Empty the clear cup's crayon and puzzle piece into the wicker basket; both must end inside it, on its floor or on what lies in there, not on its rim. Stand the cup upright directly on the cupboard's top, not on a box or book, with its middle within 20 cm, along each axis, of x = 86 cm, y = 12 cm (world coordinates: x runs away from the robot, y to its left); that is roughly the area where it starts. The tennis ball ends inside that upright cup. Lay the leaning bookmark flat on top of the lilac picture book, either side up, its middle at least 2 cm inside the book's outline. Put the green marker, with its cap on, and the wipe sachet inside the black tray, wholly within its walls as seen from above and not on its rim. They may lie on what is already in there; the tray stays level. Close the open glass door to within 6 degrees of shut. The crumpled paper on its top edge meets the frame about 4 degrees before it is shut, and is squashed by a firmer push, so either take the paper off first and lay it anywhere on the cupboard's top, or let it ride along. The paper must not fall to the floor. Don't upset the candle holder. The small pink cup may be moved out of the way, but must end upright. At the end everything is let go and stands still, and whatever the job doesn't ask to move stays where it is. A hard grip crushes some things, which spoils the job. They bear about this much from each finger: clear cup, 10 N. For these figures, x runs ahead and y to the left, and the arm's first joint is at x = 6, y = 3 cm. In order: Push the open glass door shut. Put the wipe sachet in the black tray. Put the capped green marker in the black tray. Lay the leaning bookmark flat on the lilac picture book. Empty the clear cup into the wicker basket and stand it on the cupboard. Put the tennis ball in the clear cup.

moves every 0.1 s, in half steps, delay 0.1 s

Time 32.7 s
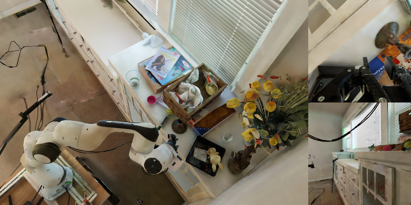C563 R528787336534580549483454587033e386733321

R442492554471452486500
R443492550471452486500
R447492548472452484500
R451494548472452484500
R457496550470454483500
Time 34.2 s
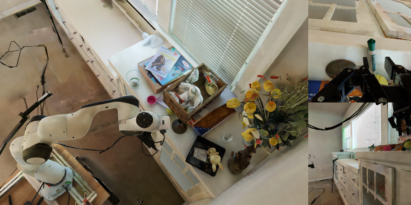C563 R506792360520594528428494569033e375727319

R504490515494486491500
R505490514496488492500
R508488509499492492500
R509488504500494493500
R512486501500496493500
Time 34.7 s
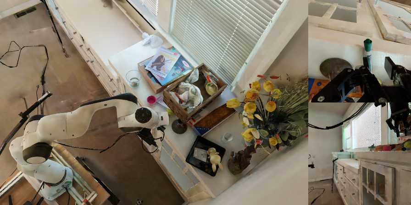C563 R504792362519595525424498565033e374727320

R512486501502496494500
R513484502502496494500
R513486502502498494500
R512486501502498494500
R509490502
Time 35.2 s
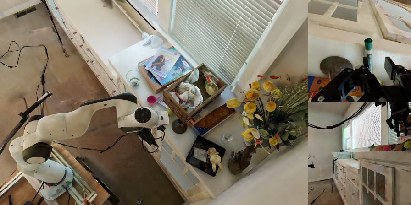C563 R505791362521594526423500564033e374727320

R506494499
R503498500
hold
hold
hold
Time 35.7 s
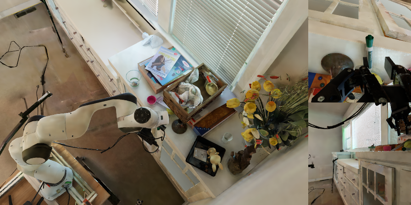C563 R506791362522594526423500563033e374727319

R505512504
R508524506500496500500
R514548515500492500500
R520568520500490500500
R523570520497492500500
R524568518
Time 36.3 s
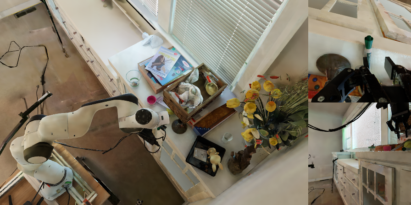C563 R506795364520594528420500560033e375728321

R524558518497496500500
R521546516
R520536513
R522530511
R520524510
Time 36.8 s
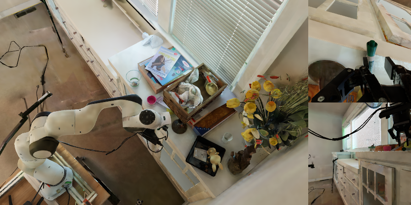C563 R508804367519594527418500558033e378731326

R520522510
R520522510
R520522510
R522522511
R518516509
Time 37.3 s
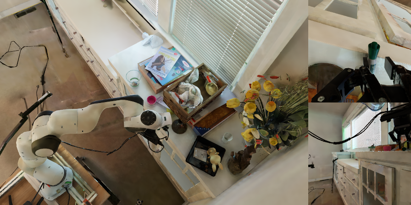C563 R509808368519594528418500557033e379732328

R517510508
R515506506501502498466
R515504506501502498466
R515504506501502498469
R512504504498500499480
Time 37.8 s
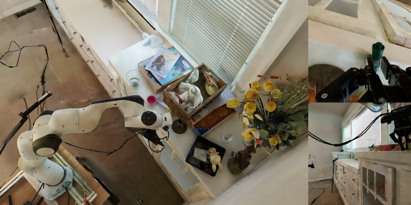C563 R510809369519594528418499558016e380733329

R510504503498500499483
R507504500497500500483
R503504500499500502483
R500504497
R497504498
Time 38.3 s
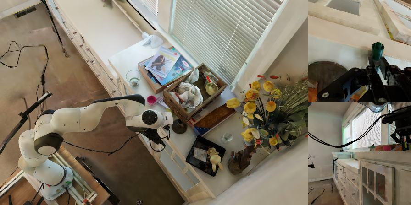C563 R512809369520594528418501558016e381733330

R497504498
R497504498
R497504498
R497504498
R497504498
R497504498
R497504498
R497504498
R497504498
R497504498
R497504498
R497504498
R497504498
R497504498
R497504498
R497504498
R497504498
R497504498
R497504498
R497504498
R497504498
R497504498
R497504498
R497504498
R497504498
R497504498
R497504498
R497504498
R497504498
R497504498
R497504498
R497504498
R497504498
R497504498
R497504498
R497504498
R492494494
R488486489
R484466475500506500490
R478446463502510501490
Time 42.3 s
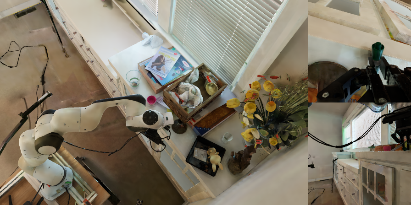C563 R512809368520594528419500558016e381733329

R476432452504524501490
R474424448512538501490
R474426445516546502490
R474434445520552503490
R485448446522554501490
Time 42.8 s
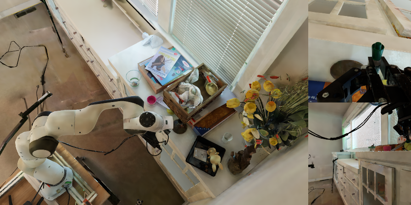C563 R513797358526593525432500574016e378730325

R493458450520554500490
R506470452521554498490
R515478454521554498490
R525484454521556498490
R530486453518556499490
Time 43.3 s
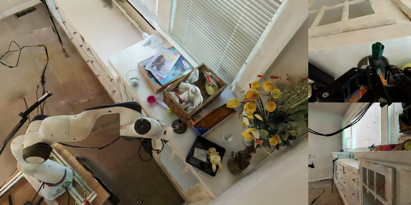C563 R518791347535591523460492591016e376728320

R538488453518556499490
R546490452518556499490
R554488451517558498490e522512514
R560484447515558496490e526516519
R563482450515558496490
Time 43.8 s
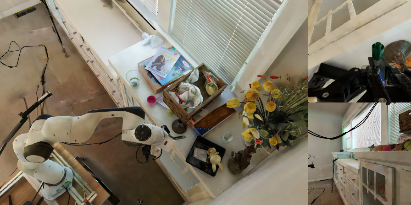C563 R524790338541589519488484598016e378729322

R563480452518558496490
R564482455516558495490
R565482456515560496490
R570484460515560496490
R573486462515560496490
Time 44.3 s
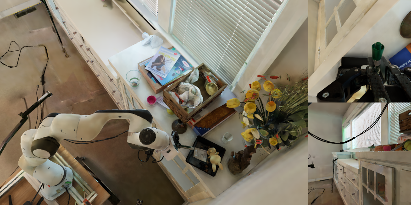C563 R536788328548587511525475594016e385735327

R575490466515558496490
R576494469514558498490
R576494475516558499490
R577494478516558499490
R577492478516558499490
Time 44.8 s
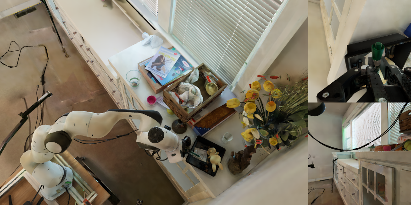C563 R549790321551586500554467578016e396745332

R578492476517558498490
R574494478517552498490
R570496480515548496490
R558504483512540497490
R548510489511534498490
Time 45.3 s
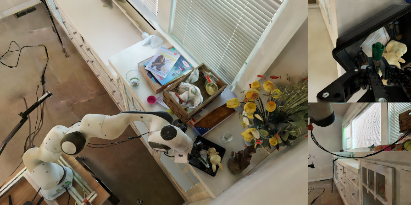C563 R561794317550586491574463556016e409758331

R534514495510524497490
R522510501507516498490
R512504504505510496490
R506494505506508495490
R505486504508506493490
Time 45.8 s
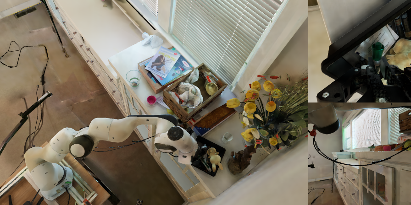C563 R565802315548587488579464550016e415765329

R505482504508506493490
R506484502508506493490
R506486499508506493490
R506488499506506492490
R506484499506506492490
